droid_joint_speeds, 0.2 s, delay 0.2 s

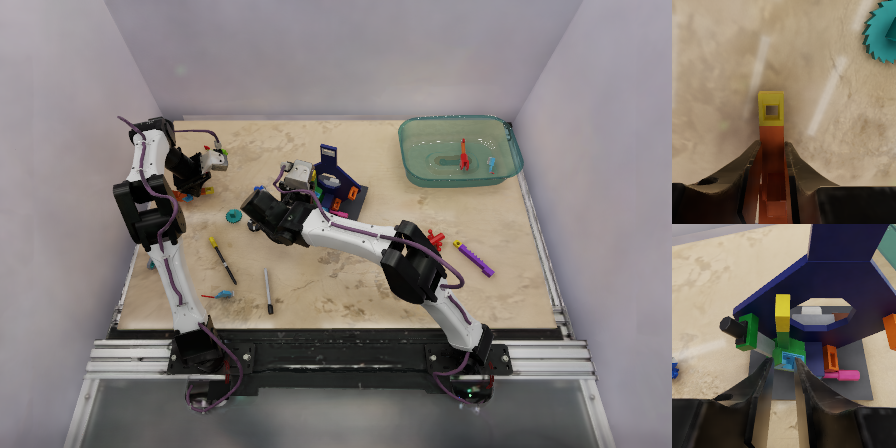R joints 62 131 112 -32 73 51, 383 81 157, 92 -30 -25, -31 -95 0, 19. L joints 16 138 123 -74 21 89, 461 410 43, 10 -34 -93, -96 -29 0, 18. Camera -155 12 954, 48 0 -87, 0 -100 0

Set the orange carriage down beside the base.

[0.02, 0.01, 0.01, -0.06, -0.01, 0.05, 0.78, 0.00, -0.04, -0.04, 0.03, 0.00, 0.00, 1.00]
